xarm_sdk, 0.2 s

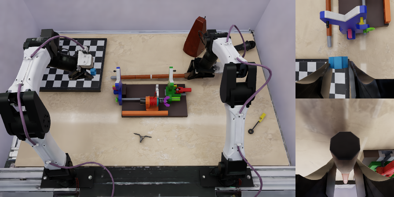R 454 -206 34, -2 20 -98, -100 1 2, 28. L 373 215 184, 14 -79 -60, -97 1 -25, 27. Camera -165 -13 957, 48 1 -88, 0 -100 -1
right.set_servo_cartesian([453.8, -205.8, 33.9, 178.7, 11.8, -90.8])
right.set_gripper_position(273)
left.set_servo_cartesian([373.1, 215.0, 184.3, -157.7, -49.7, -107.9])
left.set_gripper_position(264)

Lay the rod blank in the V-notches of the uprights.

right.set_servo_cartesian([455.6, -202.3, 45.7, 179.8, 13.0, -90.1])
right.set_gripper_position(155)
left.set_servo_cartesian([373.1, 215.0, 184.4, -157.5, -49.7, -108.1])
left.set_gripper_position(152)
